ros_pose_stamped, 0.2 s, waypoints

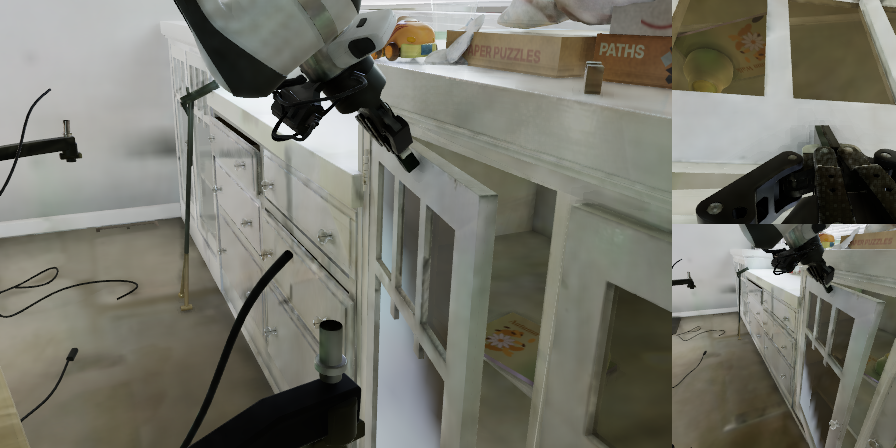R 644 -22 267, 57 -18 -80, 29 96 0, 0. Camera 78 -636 470, 55 76 -33, 81 -58 0
pose: {position: {x: 0.6440, y: -0.0218, z: 0.2675}, orientation: {x: 0.141, y: 0.939, z: -0.048, w: 0.311}}
gripper: {position: 0.0000}

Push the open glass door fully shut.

pose: {position: {x: 0.6716, y: -0.0200, z: 0.2574}, orientation: {x: 0.138, y: 0.936, z: -0.044, w: 0.319}}
